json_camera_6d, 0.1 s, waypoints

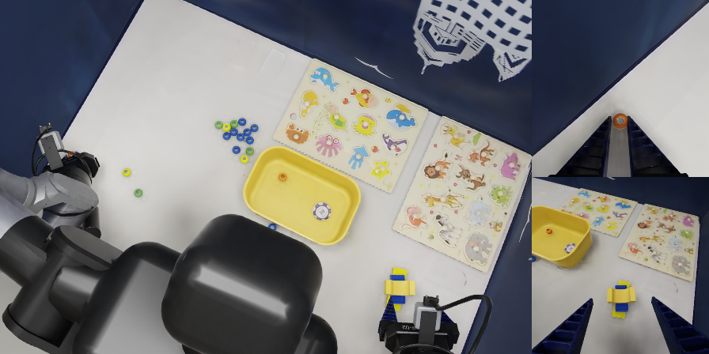R 279 240 1220, 3 -60 80, 100 3 -1, 76. L -441 -48 1443, -26 -45 85, 93 -35 9, 22. Camera 1397, 0 -25 -97
{"right": {"position": [0.279, 0.240, 1.220], "rotation": [0.018, -0.802, -0.598, 1.000, 0.030, -0.010], "gripper": 0.076}, "left": {"position": [-0.441, -0.048, 1.443], "rotation": [-0.260, -0.818, -0.513, 0.931, -0.353, 0.091], "gripper": 0.022}}

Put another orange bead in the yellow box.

{"right": {"position": [0.279, 0.240, 1.220], "rotation": [0.012, -0.799, -0.601, 1.000, 0.017, -0.003], "gripper": 0.076}, "left": {"position": [-0.442, -0.048, 1.443], "rotation": [-0.263, -0.816, -0.515, 0.930, -0.357, 0.090], "gripper": 0.009}}
